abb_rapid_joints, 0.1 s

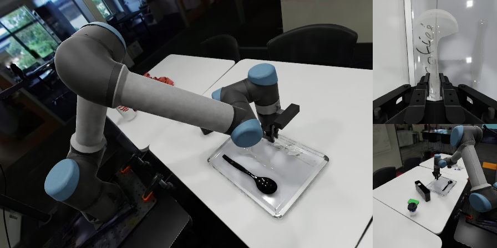R joints -221 -43 89 -136 -90 56, 602 -344 69, 0 0 -100, -99 12 0, 15. Camera 196 -630 677, 31 72 -62, 66 -63 -40
MoveAbsJ [-220.9,-43.5,89.5,-135.8,-90.1,56.1], vmax, fine, tool0;
g_MoveTo 15.1;

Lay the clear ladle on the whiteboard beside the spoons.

MoveAbsJ [-220.9,-41.8,89.6,-137.7,-90.1,56.2], vmax, fine, tool0;
g_MoveTo 0.0;
